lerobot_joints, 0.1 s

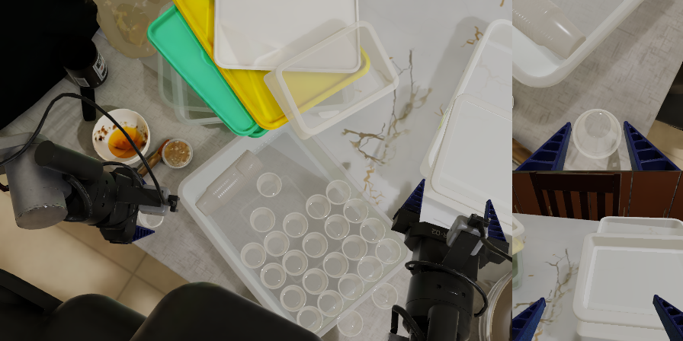R joints 9 -19 5 -134 -10 41 -81, 443 -220 165, 95 14 -28, 14 -99 -1, 103. L joints 12 75 -15 -136 66 53 119, 213 216 39, 16 -44 -88, -94 -35 0, 53. Camera 147 -19 1065, 21 10 -97, 44 -90 0
{"right_j1.pos": 9.4, "right_j2.pos": -18.9, "right_j3.pos": 5.1, "right_j4.pos": -133.9, "right_j5.pos": -9.9, "right_j6.pos": 41.0, "right_j7.pos": -80.9, "right_grip.pos": 100, "left_j1.pos": 11.8, "left_j2.pos": 74.7, "left_j3.pos": -14.8, "left_j4.pos": -136.1, "left_j5.pos": 65.6, "left_j6.pos": 52.8, "left_j7.pos": 119.1, "left_grip.pos": 52}

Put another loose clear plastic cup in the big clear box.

{"right_j1.pos": 9.4, "right_j2.pos": -18.9, "right_j3.pos": 5.1, "right_j4.pos": -133.9, "right_j5.pos": -9.9, "right_j6.pos": 41.0, "right_j7.pos": -80.9, "right_grip.pos": 100, "left_j1.pos": 11.6, "left_j2.pos": 74.5, "left_j3.pos": -15.0, "left_j4.pos": -136.0, "left_j5.pos": 65.5, "left_j6.pos": 53.0, "left_j7.pos": 119.2, "left_grip.pos": 46}
